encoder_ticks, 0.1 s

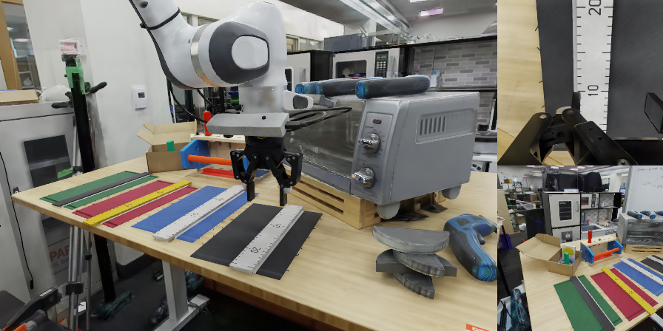R joints -11 9 -3 -136 1 146 -20, 488 -122 67, -1 0 -100, -7 100 0, 62. Camera -16 -410 305, 81 52 -28, 53 -85 -5
1923,2150,2015,496,2060,3705,1817,62

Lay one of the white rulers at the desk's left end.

1911,2154,2012,478,2071,3735,1787,62
